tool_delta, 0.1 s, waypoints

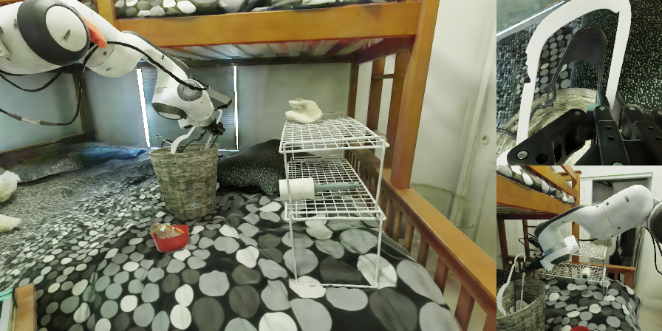R -146 190 1091, 7 50 86, 87 39 -30, 10. Camera 503, 0 29 96, 100 2 0

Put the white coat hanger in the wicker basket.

R501511508499501497490
